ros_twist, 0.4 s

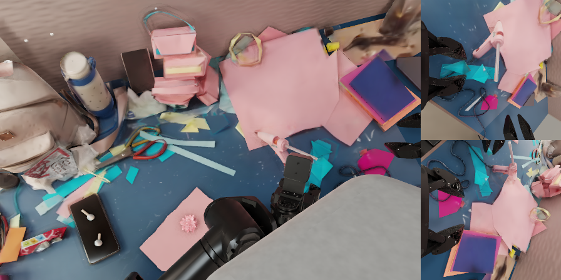R 310 -468 106, 48 32 -82, 56 -83 0, 65. L 271 -220 57, 38 -54 -75, -60 -76 24, 36. Camera 151 58 873, 34 -11 -93, -31 -95 0

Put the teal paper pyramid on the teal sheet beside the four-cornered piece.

right_twist: {linear: {x: 0.000, y: 0.000, z: 0.000}, angular: {x: 0.00, y: 0.00, z: 0.00}}
right_gripper: {position: 0.066}
left_twist: {linear: {x: -0.003, y: -0.030, z: -0.008}, angular: {x: -0.01, y: 0.03, z: 0.07}}
left_gripper: {position: 0.034}
